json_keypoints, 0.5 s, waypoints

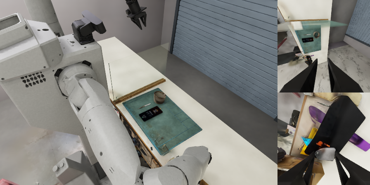R 327 -585 272, 0 0 -100, 87 50 0, 56. L 479 92 801, 33 -24 -91, 94 -1 34, 29. Camera -111 -728 1214, 41 60 -68, 82 -57 0
{"right": {"points": [327.0, -584.6, 391.9, 293.8, -604.1, 271.9, 360.2, -566.2, 271.8]}, "left": {"points": [439.2, 120.7, 910.7, 501.9, 91.5, 809.6, 455.7, 92.1, 792.7]}}

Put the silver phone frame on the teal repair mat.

{"right": {"points": [328.6, -570.9, 425.6, 313.8, -578.9, 305.5, 344.9, -561.0, 305.8]}, "left": {"points": [439.1, 120.8, 910.8, 502.1, 91.4, 809.9, 455.2, 92.0, 792.8]}}
